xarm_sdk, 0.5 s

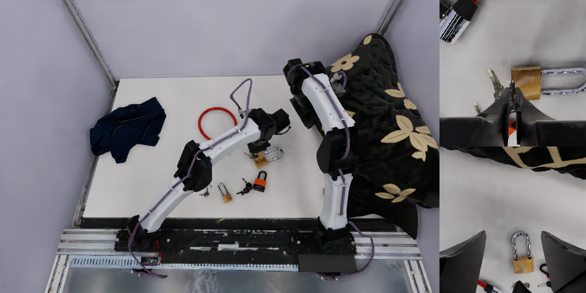R 409 -267 179, 15 -49 -86, -95 -31 2, 70. L 334 -82 69, 38 16 -91, 36 -93 -1, 6. Camera -163 2 965, 50 5 -87, 2 -100 -4
right.set_servo_cartesian([409.1, -266.6, 178.9, 179.0, -30.9, -71.1])
right.set_gripper_position(686)
left.set_servo_cartesian([334.4, -81.8, 69.2, -179.1, -24.2, 20.4])
left.set_gripper_position(60)

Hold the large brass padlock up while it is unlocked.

right.set_servo_cartesian([408.8, -265.6, 180.8, 179.9, -30.6, -71.5])
right.set_gripper_position(696)
left.set_servo_cartesian([364.3, -80.0, 69.4, -181.0, -24.7, 8.6])
left.set_gripper_position(0)
